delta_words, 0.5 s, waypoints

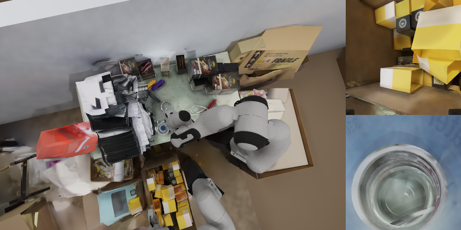R -28 1091 23, -35 92 -17, -43 1 90, 76. L -134 1151 -596, -14 82 56, 19 57 -80, 78. Camera 1137, 1 100 9, 100 -1 0

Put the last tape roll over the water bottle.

R right 48 up 62 away 166 tipaway 7 cw 7 tipright 15 open 2 L right 0
